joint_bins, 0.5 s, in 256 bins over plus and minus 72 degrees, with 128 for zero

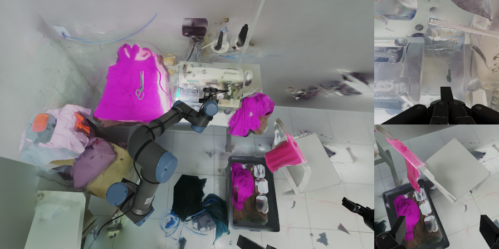R joints -73 -55 -112 -76 83 15, 378 -536 409, 47 1 -88, -1 -100 -1, 88. L joints -104 -124 -90 -23 110 -29, 751 244 139, 58 21 -79, 34 -94 0, 0. Camera 100 116 1325, 34 14 -93, 39 -92 0

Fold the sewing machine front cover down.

128 128 128 128 128 128 255 127 127 125 132 128 127 1
